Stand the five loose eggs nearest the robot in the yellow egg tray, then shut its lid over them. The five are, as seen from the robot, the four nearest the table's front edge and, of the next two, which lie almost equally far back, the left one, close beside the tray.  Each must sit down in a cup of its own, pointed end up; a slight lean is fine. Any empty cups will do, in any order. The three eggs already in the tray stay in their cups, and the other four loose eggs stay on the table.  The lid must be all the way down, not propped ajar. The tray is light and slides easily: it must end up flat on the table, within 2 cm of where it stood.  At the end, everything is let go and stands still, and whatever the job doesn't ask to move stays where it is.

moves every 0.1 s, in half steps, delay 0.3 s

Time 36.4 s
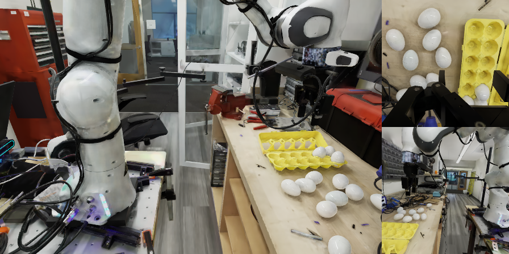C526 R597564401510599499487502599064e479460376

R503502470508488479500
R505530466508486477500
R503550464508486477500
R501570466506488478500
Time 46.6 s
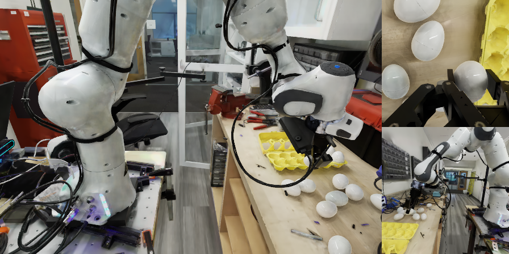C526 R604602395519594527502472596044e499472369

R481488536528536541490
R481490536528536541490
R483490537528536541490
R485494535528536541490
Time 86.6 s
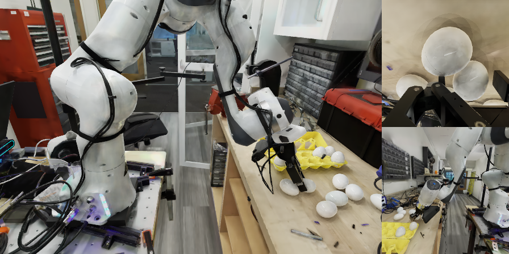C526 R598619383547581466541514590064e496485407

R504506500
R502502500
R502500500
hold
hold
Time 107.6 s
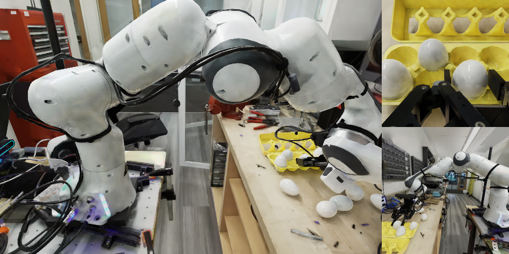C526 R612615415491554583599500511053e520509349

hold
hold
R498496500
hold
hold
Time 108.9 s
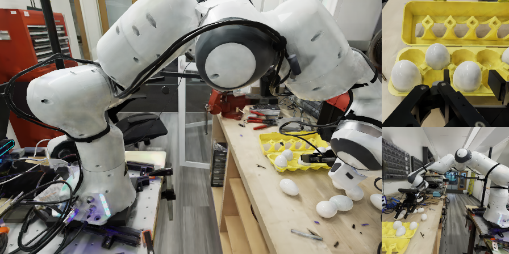C526 R610603404489555583599499513054e516502345

R456494434498476500500
R460498432498476500500
R459504428498474498500
R457506420498470498500
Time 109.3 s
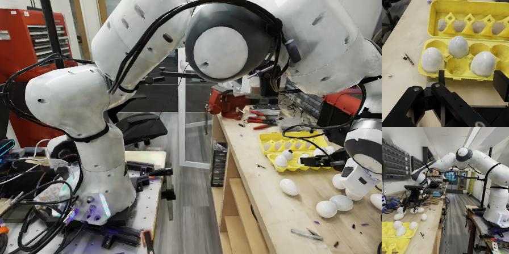C526 R603601394481555581598500522064e514499342

R468506433500476498500
R472512439500476498500
R473520449500474498500
R474526453500474500500
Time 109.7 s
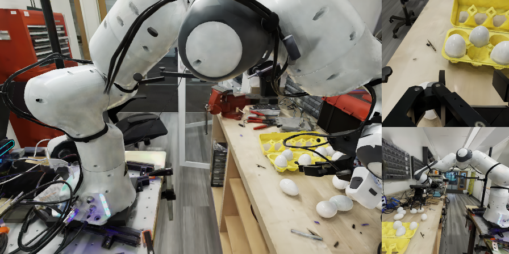C526 R596601384473556578595501532063e513499339

R482528460500476500500
R491526469502480500500
R496528480502482500500
R497530488502482500500
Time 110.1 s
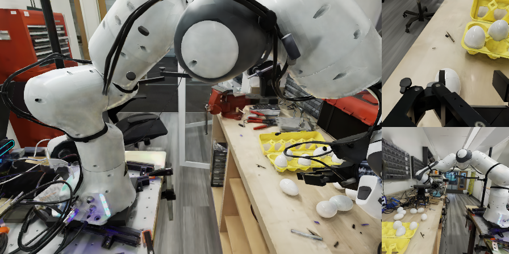C526 R591602378466557575591501541063e513500338

R497532490500480498500
R499534494500480498500
R498532496500480500500
R498532496500480500500
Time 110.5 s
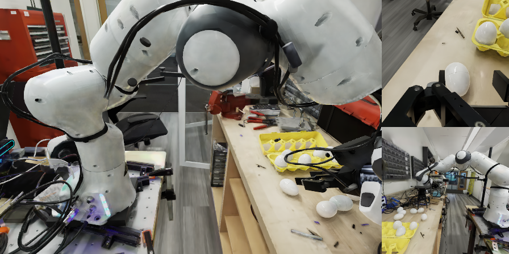C526 R589604376462557573589500546063e514502337

R501530494500482500500
R505526492500486500500
R507522493500490500500
R507518493500492500500
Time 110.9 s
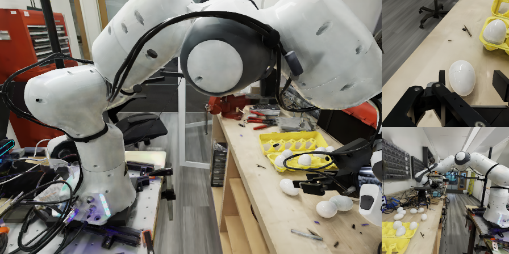C526 R587607376457557570586500552063e515504338

R507516491500492500500
R505516492500492500500
R505516492500492500500
R509514493500494500500
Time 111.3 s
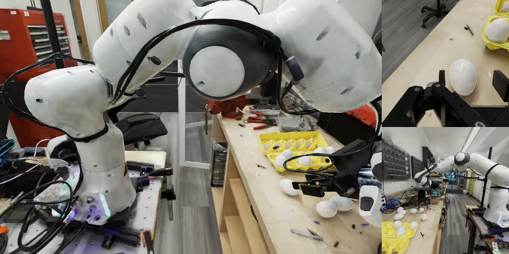C526 R587607376457557570585500552063e516506338

R515508493
R517500494
R515494493
R509492495
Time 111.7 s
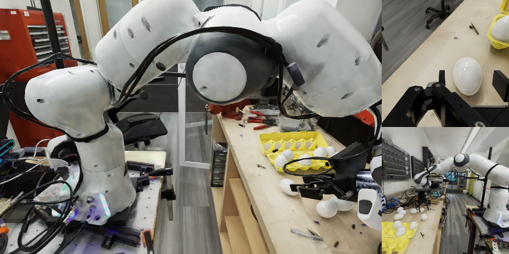C526 R586610376454556569583501555063e517508339

R502494496
hold
hold
R496498502
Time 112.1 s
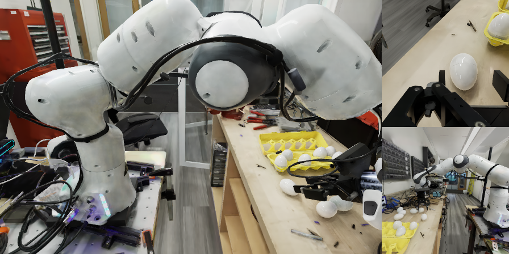C526 R588609375454557568583500555063e518510339

R496498502
R496498502
R496498502
R496498502
R496498502
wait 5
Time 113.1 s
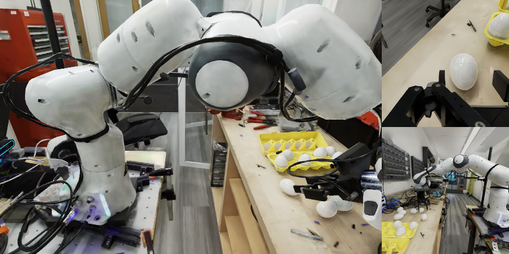C526 R588610375454557568583500555063e518510339

R493512509
R486526519
R486534525
R490530521
R494526522
R498522522
R500520520
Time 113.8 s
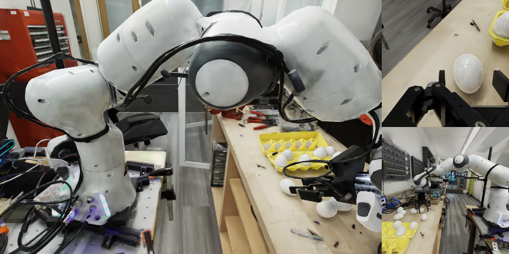C526 R585614377453556568583502555063e518509339

R500520520
R502518520
R502516518
R502516518
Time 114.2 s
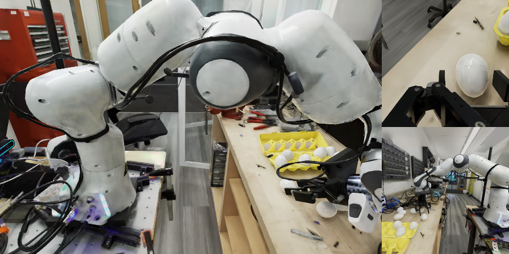C526 R584616379453556568583502556063e518509340

R504516518
R506512517
R509506513
R511504511501500494500
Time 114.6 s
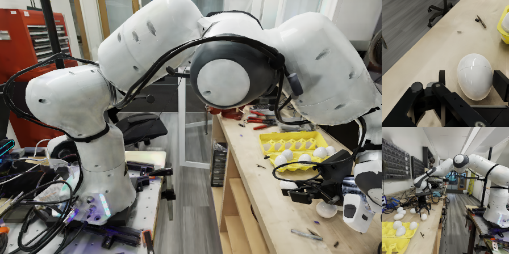C526 R582618380453556568583503556063e518509340

R511502511501500494500
R509502511
R505500509
R504500504
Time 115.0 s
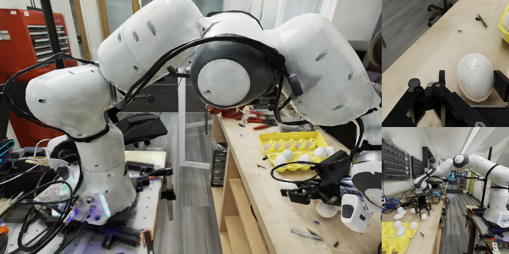C526 R583619381454557567583501556063e518509341

hold
hold
hold
hold
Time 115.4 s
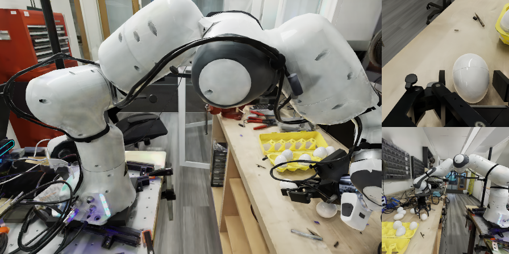C526 R583619382454558568583500556063e518509341

R498498498500502500466
R498500498500502500466
R498500498500500500469
R498500496500500500479
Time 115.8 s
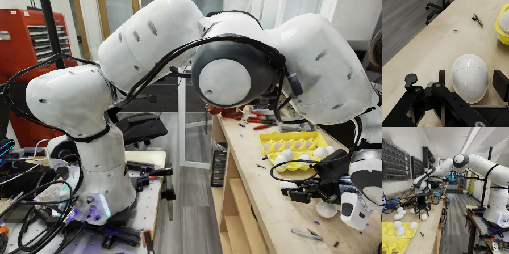C526 R584619382454558568583500556061e518509341

R498500496500500500485
R498500496500500500485
R498500498500500500485
hold
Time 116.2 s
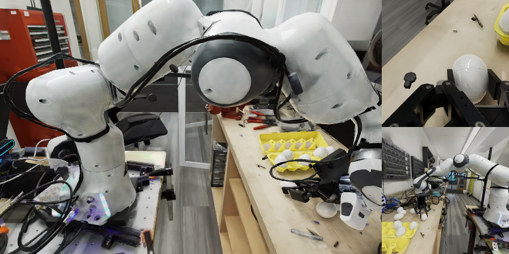C526 R584619382455558568583500556044e518509341

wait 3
R502478500
R504454502
R505440507499494492490
R505430511495490485490
R506434519492482475490
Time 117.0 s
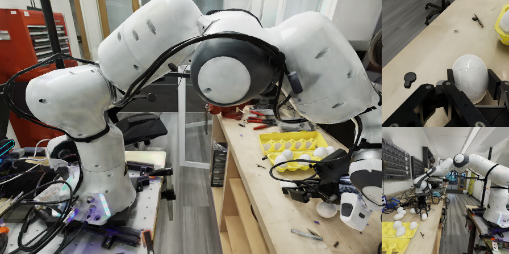C526 R584618382455558568583500555044e517507341

R510442525487476465490
R515454532484470458490
R515462534480466456490
R521470538480466456490
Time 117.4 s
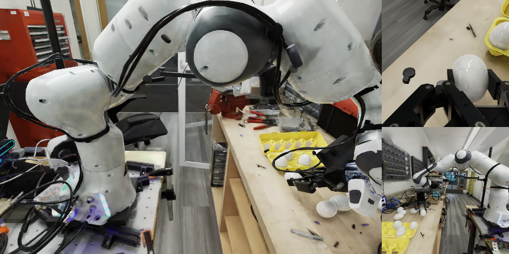C526 R587607384460566564579489561044e514498344

R526474543480466456490
R532480545480466456490
R538484548480466456490
R543486552480466454490
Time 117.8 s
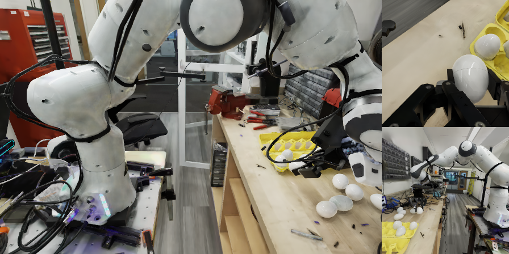C526 R592602390468579552565478573044e510488350

R549488557480466454490
R553490561482466454490
R554490563482468454490
R556494564482468454490
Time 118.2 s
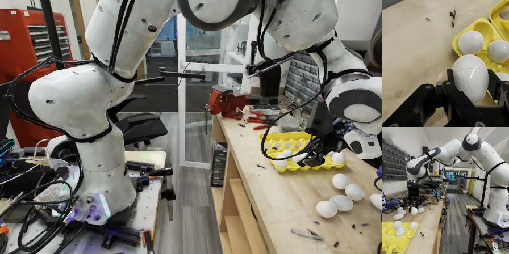C526 R599600398481589541547471584044e508483357

R556496564482468454490
R556496564482466456490
R556498564482466456490
R555500559482466454490
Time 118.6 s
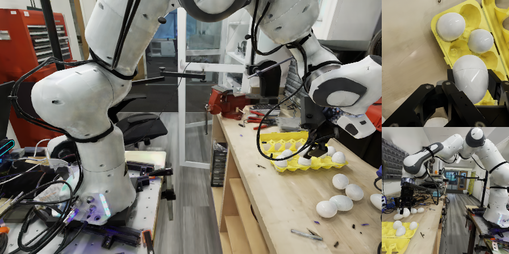C526 R607599407496594533529469591044e507481362

R553502555482468454490
R548506549482468454490
R544508546482468454490
R540512542482468454490
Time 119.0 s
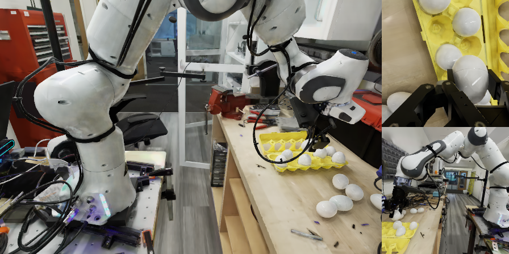C526 R616598417516595526505473596044e507481368

R536514540482468454490
R531520535482468456490
R525524532482466456490
R521530528482466456490
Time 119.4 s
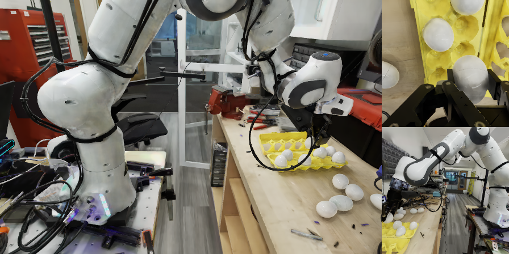C526 R621599421536591522486482597044e507481373

R516534526484468458490
R512532525489474469490
R508532525492482481490
R510530525495488491490
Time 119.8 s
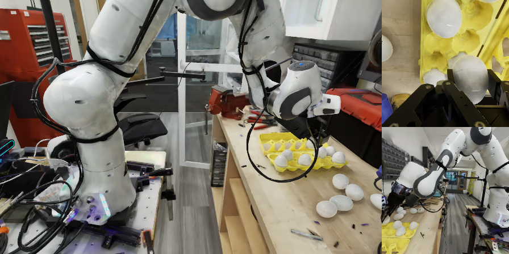C526 R623601422551584521471494596044e507483377

R510530523496492496490
R510532525498492498490
R510528525498492498490
R510524527498492498490
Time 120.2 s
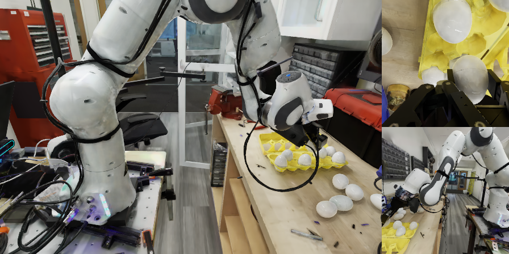C526 R623603422556581521467499594044e508485381

R512520525498494498490
R512518525498494498490
R512518527498494498490
R512518527498494498490
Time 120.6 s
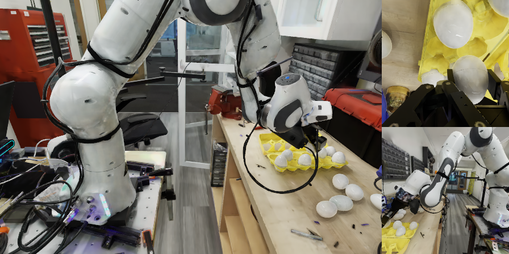C526 R623605422556580521466499594044e509485381

R512516525
R512512517
R511506509
R508502503
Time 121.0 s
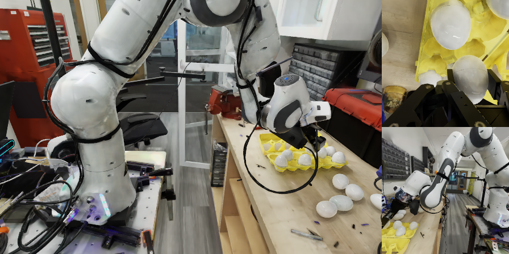C526 R623606425556580521464500593044e509487382

R504498498
hold
R496496500
R496498500
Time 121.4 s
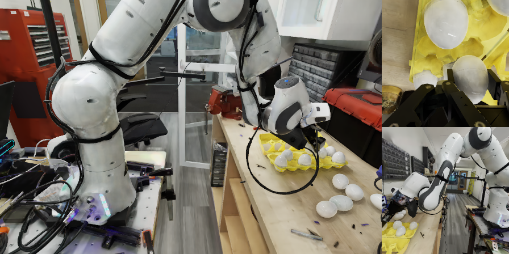C526 R625607425556580522463500593044e510488383

R496498500
R496498500
R496498500
R496498500
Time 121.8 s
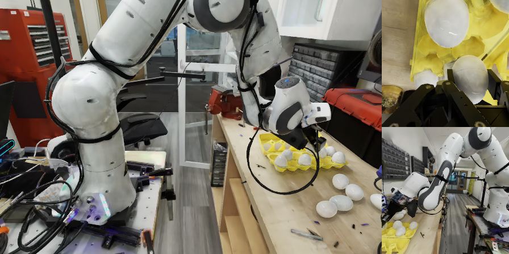C526 R625607425556580522464500593044e511489383

R496498500
R496498500
R496498500
R496498500
R496498500
R496498500
R496498500
R496510500
R496520500
R496528502
R500530502
R504532500
R506532501
R508532499
R508530499
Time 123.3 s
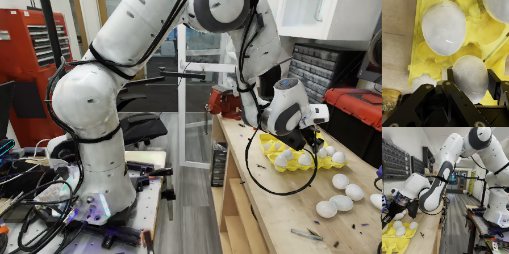C526 R623610426555581521464500593044e511489383

R510526501
R512520501
R512516501
R514512501
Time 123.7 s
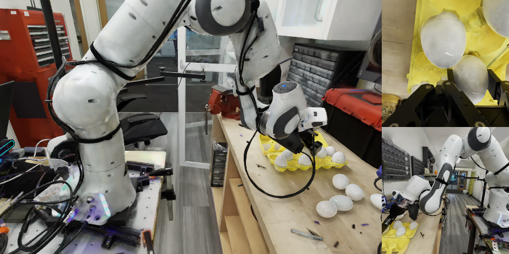C526 R622613425555581522463500593044e512491384

R514512501
R514512501
R514512501
R514512501
R512510501
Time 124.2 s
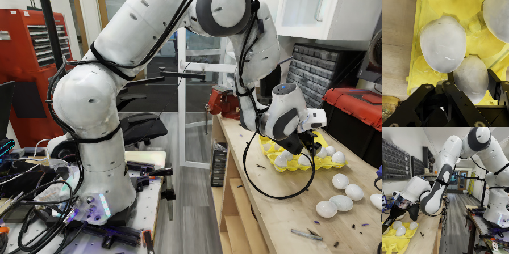C526 R622613425555581522463500593044e512492384

R510506503
R506500503
hold
hold
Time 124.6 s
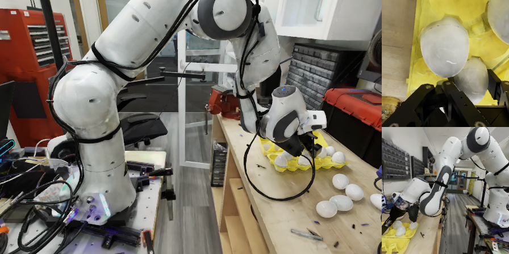C526 R624615426556580522463500593044e513493385

hold
R496500498
R496500498
R496500498
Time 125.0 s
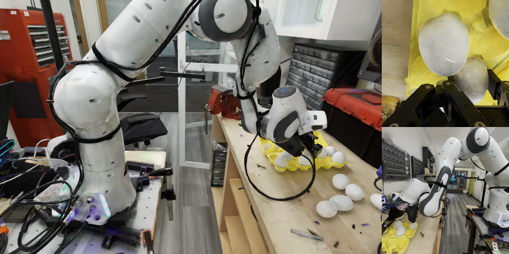C526 R624615426556580522464500593044e513494385

R496500498
R496500498
R496500498
R496500498
R496500498
R496500498
R496500498
R496500498
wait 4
R498496500500498500514
R498496500500500500509
R498496500500500500509
R498496500
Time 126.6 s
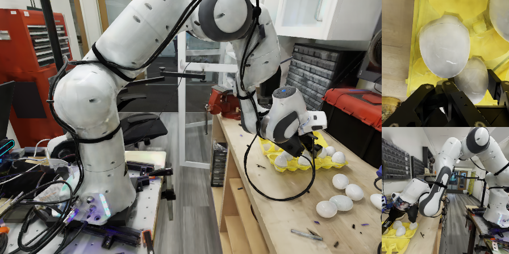C526 R624615426556580522464500593044e513494385

hold
hold
hold
hold
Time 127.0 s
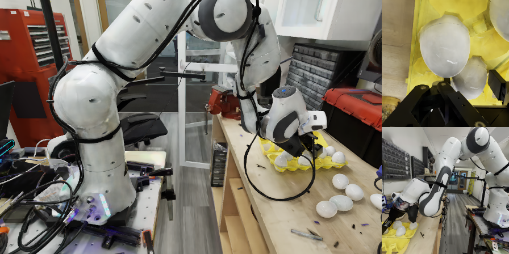C526 R624615426556580522464500593053e513493385

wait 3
R497480494
R491458487
R485444468500504504500
R480438452499508506500
R476446431499512510500
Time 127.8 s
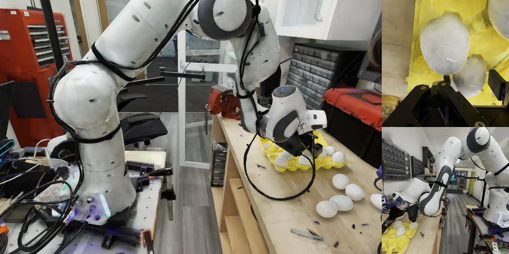C526 R624613425556580522464500593053e512491384

R473454419499516512500
R476470433501514510500
R476478431501514510500
R479484428501516510500
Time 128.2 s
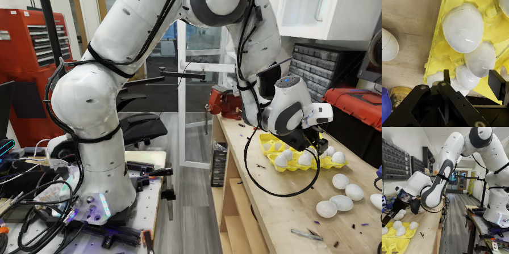C526 R623604414556581517469501595053e508484380

R481486422503516510500
R484486416503516510460
R484486412503516510460
R484488410501516510460
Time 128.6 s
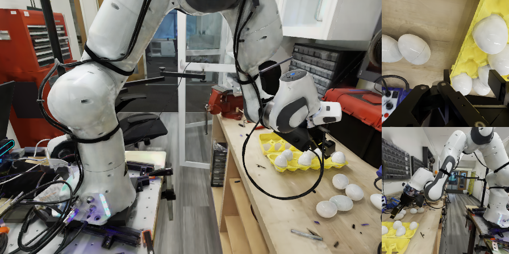C526 R620601402554583513476500597052e505479374

R488490437501510508460
R488492437499510506470
R490494433501512508480
R489496423499512508490
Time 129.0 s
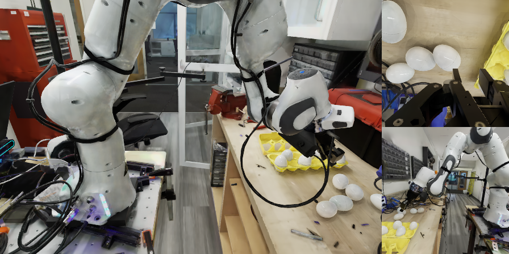C526 R619600389552585509484499599015e502476369

R492498415499514508500
R494500419499514508500
R494502431501514508500
R498500460501510506500
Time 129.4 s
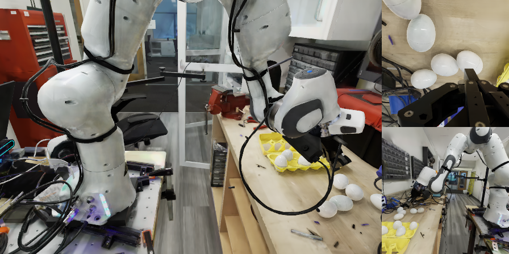C526 R617600378550587505490500600000e501475365

R499504470501510506500
R500506476501510506500
R502508474501510506500
R507506471499512506500
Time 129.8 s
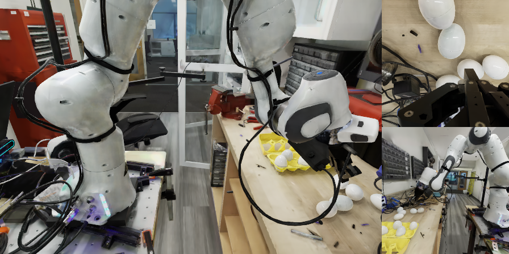C526 R616601368547588502497500600000e500474362

R508504475500510504500
R514506481500510504500
R515508489500512504500
R519512492502514504500
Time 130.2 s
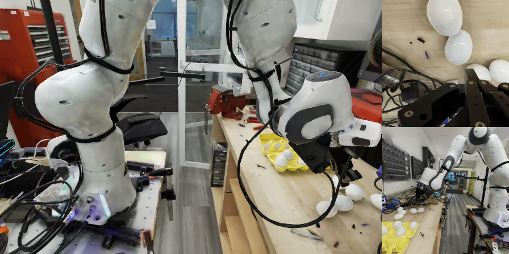C526 R615602365545589500500500600000e500474362

R521516494500514504500
R525518494500512504500
R524516496500510502500
R526514498500508502500
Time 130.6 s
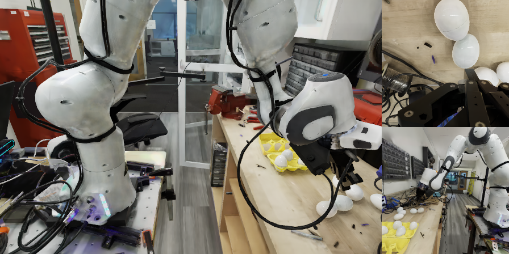C526 R614603363543590498504500600000e501474362

R526512498500506500500
R526512498
R526512500
R526512500
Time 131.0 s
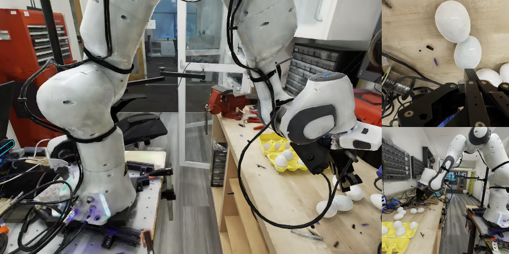C526 R614603363542591497506500600000e501475363

R522512500
R516508501
R510504499
R504500498
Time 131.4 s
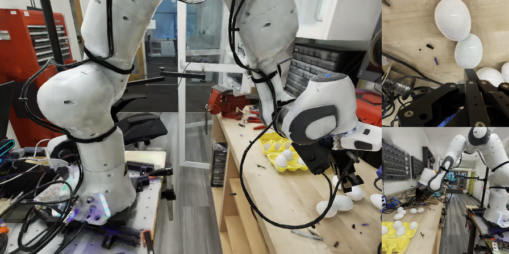C526 R616604363542591497508500600000e502476364

hold
R496496500
R496498500
R496498500
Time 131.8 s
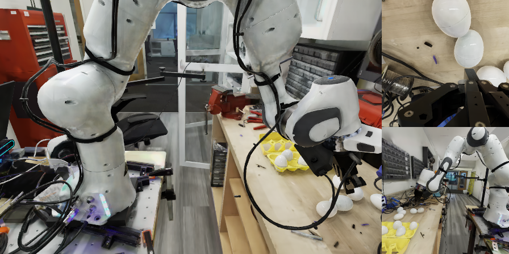C526 R618605363542591496508500600000e503477364

R496498500
R496498500
R496498500
R496498500
R496498500
R496498500
R496498500
R496498500
R496498500
R496498500
R496498500
R500506498502498500500
R504512498502496500500
R510520499502494500500
R516526500502492500500
R516526501500492500500
R518528502500492500500
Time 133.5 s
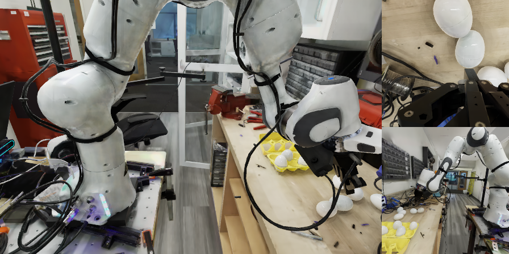C526 R617606362542591496508500600000e504477364

R520530504500494498500
R522530504
R524530502
R526528502502496496500
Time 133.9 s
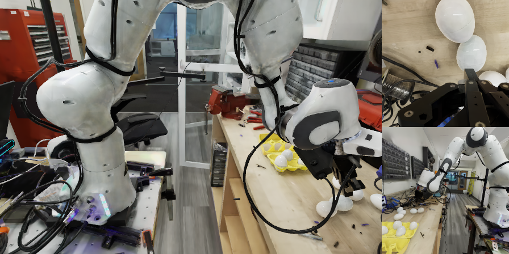C526 R616608362541591497507501600000e504478363

R526528502502496496500
R526522502503496494500
R526518502501496494500
R526514502501496494500
